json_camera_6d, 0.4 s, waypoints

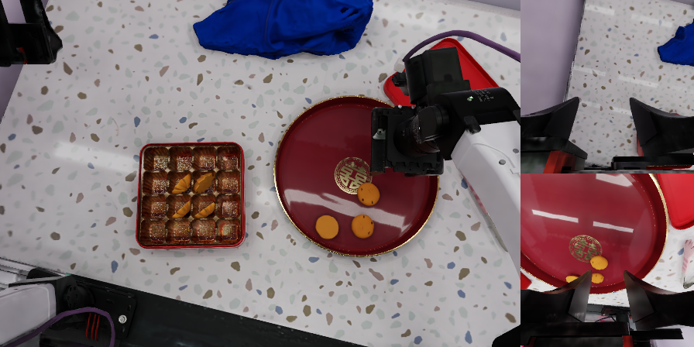R 224 -10 680, -2 7 100, 100 4 2, 57. L -341 -193 567, 0 -53 85, 100 1 0, 89. Camera 735, 1 -21 -98
{"right": {"position": [0.224, -0.010, 0.680], "rotation": [0.040, -0.996, 0.074, 0.999, 0.042, 0.018], "gripper": 0.057}, "left": {"position": [-0.341, -0.193, 0.567], "rotation": [0.008, -0.847, -0.531, 1.000, 0.008, 0.002], "gripper": 0.089}}

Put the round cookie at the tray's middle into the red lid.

{"right": {"position": [0.207, 0.011, 0.683], "rotation": [0.077, -0.995, 0.062, 0.997, 0.077, -0.007], "gripper": 0.058}, "left": {"position": [-0.341, -0.193, 0.567], "rotation": [0.008, -0.847, -0.531, 1.000, 0.008, 0.002], "gripper": 0.089}}
